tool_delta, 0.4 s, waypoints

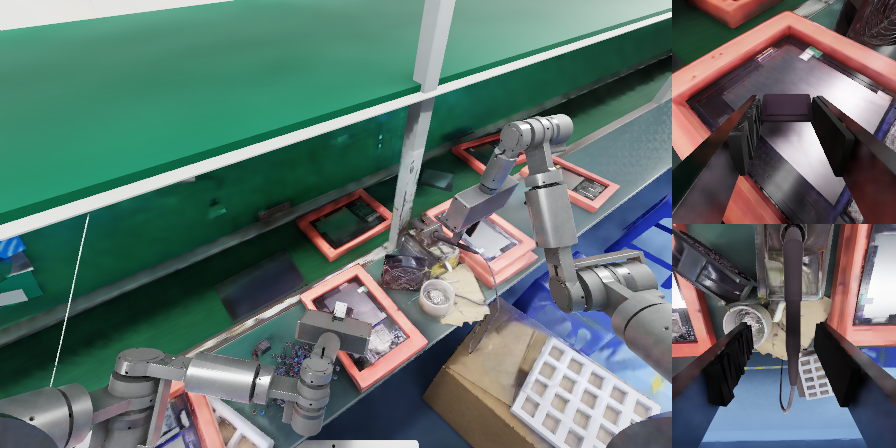R 334 620 557, -3 100 5, 85 0 52, 44. L 25 790 428, 19 65 74, 97 0 -25, 35. Base. Camera 842, 0 72 69, 100 -1 0

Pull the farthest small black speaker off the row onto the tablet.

R500515501500500501499 L485500514500501500465 B500500500
